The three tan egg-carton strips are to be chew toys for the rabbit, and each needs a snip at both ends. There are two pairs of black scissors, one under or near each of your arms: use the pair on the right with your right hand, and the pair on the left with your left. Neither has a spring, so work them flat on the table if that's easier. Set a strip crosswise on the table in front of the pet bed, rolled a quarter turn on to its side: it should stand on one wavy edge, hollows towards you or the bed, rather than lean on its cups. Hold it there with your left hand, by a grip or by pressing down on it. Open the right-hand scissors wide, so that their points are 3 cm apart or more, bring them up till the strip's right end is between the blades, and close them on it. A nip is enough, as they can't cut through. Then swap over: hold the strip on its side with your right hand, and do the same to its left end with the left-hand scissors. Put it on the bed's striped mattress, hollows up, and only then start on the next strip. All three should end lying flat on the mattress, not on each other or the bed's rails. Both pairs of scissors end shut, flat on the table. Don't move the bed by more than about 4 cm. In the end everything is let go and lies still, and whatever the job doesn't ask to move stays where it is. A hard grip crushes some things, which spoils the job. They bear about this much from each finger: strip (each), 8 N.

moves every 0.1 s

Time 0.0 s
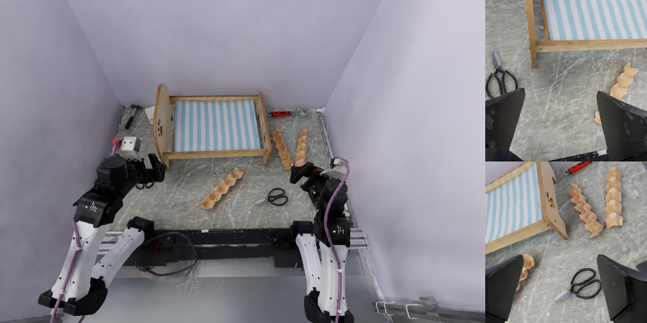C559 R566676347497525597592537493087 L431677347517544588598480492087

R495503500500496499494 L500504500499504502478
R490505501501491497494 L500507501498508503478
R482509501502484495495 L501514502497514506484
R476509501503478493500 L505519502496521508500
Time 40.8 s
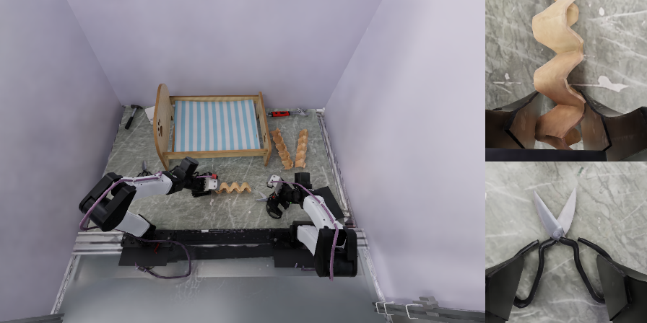C559 R546742342436572528542502591086 L477740351570569516503520402042

R501500502 L497504498
R501500502 L497503498
R501500502 L497503499
R501500502 L497503499
L497504498
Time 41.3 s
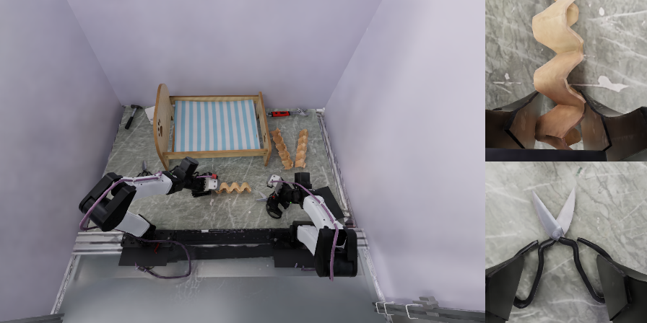C559 R546742342437572528543502590086 L477740351570569516503520402042

L497503498
L497503498
L497503499
L497503499
L497503498
R497499501501501500500 L497503498
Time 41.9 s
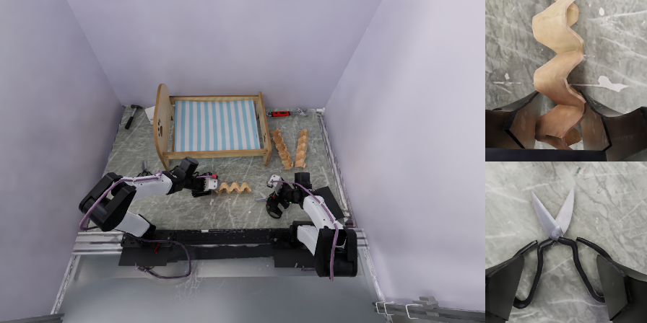C559 R546742342437572529543502590086 L477740351570569516503520402042

R495499502 L497503499
R493499504501502500500 L497503499
R492498504 L497503499
R491498505500503501500 L497503499
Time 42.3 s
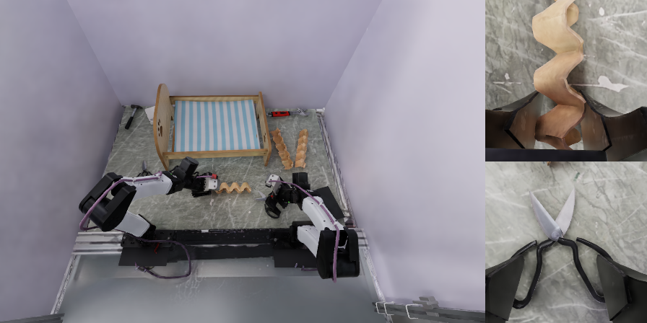C559 R545742343438572530544501590086 L477740351570569516503520402042

R491498505500503501500 L497503499
R491498506500503501500 L497503499
R491498506500503501500 L497503498
R491498506500503501500 L497503499
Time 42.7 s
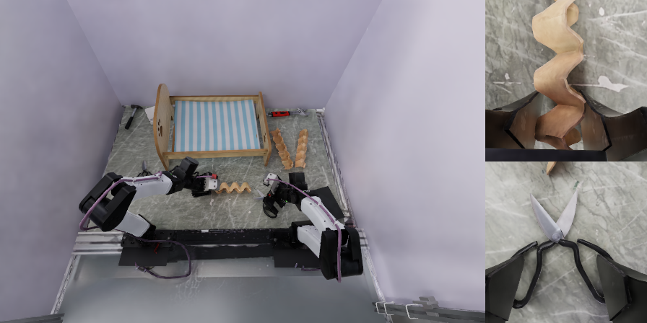C559 R543742344438572531546502589086 L477740351570569516503520402042

R491498506501503501500 L497503499
R491499507501503501500 L497503498
R491498507501503500500 L497503499
R491498507 L497503499
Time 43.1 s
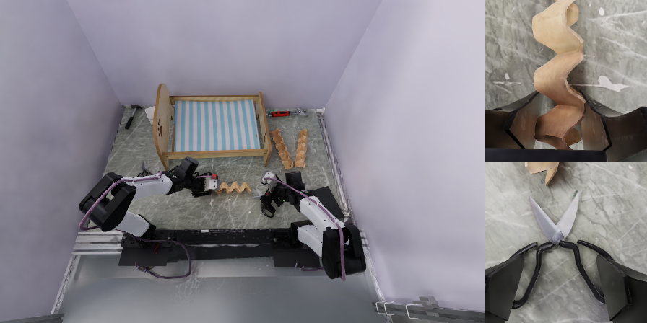C559 R540742345439572533548501587086 L477740351570569516503520402042

R491498507500503500500 L497503499
R492498507500503501500 L497503499
R492498507500503501500 L497503499
R492498506500503501500 L497503499499500503500
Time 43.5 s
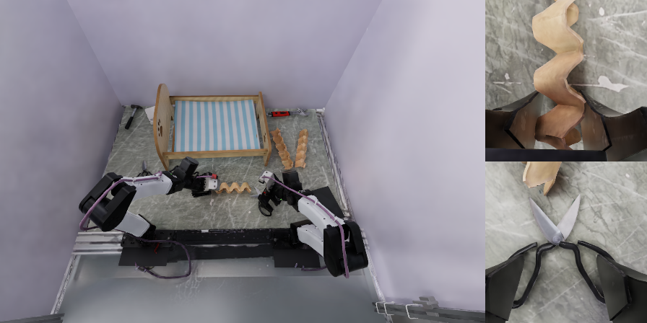C559 R538742346440572534550501586086 L477740351570569516503520402042

R491498506500503500500 L497504499499500504500
R491498506500503500500 L497503499499500504500
R490498506500503500500 L496504498498500504500
R493498505 L496504497498500503500
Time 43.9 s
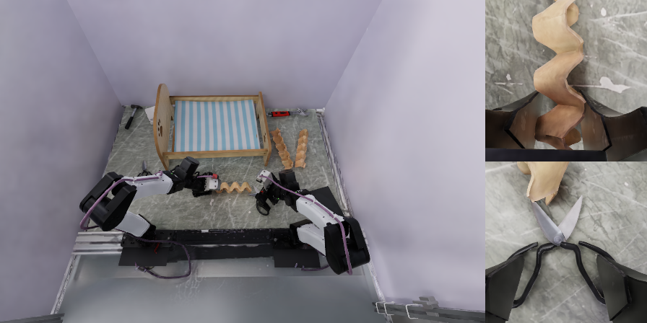C559 R536742348440572536552500585086 L477740351570570516503520402042

R495498504 L496504497498500503500
R498498502 L496503497498500503500
R498498502 L496504497498500503500
R498498501 L495504497498500503500
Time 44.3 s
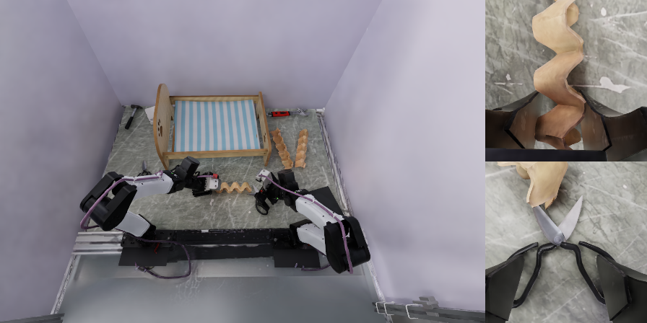C559 R535742348441572537553500585086 L477740351569570516502520402042

R498498501 L496503497
R499498501 L496503497
R499498501 L496503497
R499498501 L497503497
